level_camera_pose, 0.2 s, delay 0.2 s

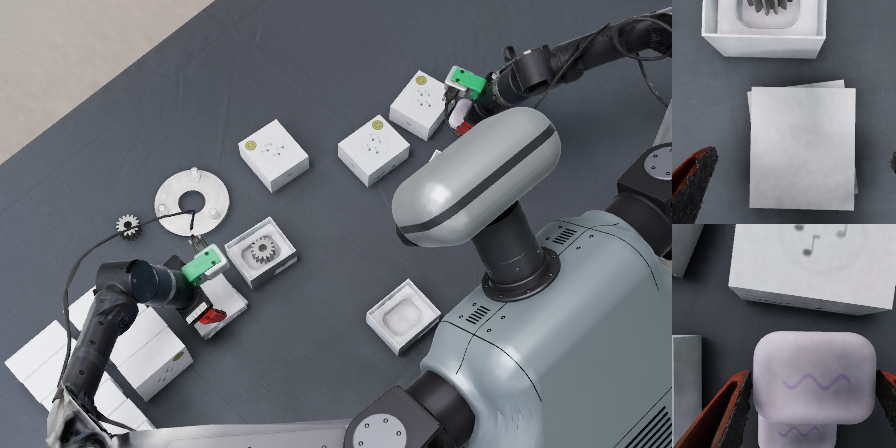R 245 1322 851, -34 91 24, 48 -6 88, 62. L -220 1315 493, 34 90 25, 60 0 -80, 91. Camera 1390, 0 90 43, 100 0 0
R561831463466591524548494588062 L445829373534590525560500420091

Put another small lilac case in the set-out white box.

R562830463466591525473465590020 L445829373534590525560500420092
